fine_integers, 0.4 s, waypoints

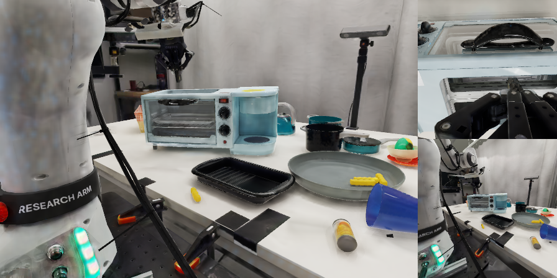R 458 296 255, 26 17 -95, -49 87 2, 0. Camera -76 -405 286, 66 70 -26, 72 -69 -4
45798,29644,25535,-7205,27442,1447,0

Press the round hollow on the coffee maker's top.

59626,19872,25378,-8160,29613,391,29
